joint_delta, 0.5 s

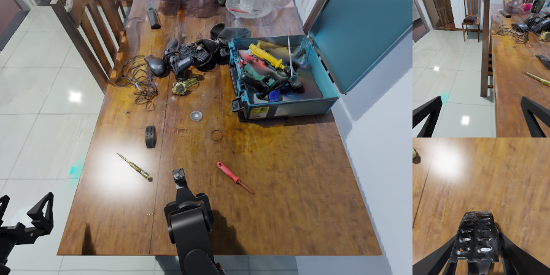R joints -14 16 32 -94 -18 -19 74, 542 -136 28, 41 8 -91, 23 -97 2, 48. L joints -4 -4 2 105 5 0 -31, 557 230 115, 94 1 -35, 2 -100 1, 99. Torso joints 20. Base. Camera 421 -180 611, 49 -2 -87, -5 -100 0

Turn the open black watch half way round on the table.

R508421495505624304542458 B500500500
